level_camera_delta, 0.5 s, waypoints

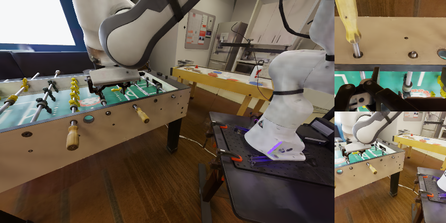R -232 213 432, -21 93 31, -82 1 -57, 88. Camera 415, 3 55 84, 100 -5 0

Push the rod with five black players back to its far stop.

R498500500500500500500
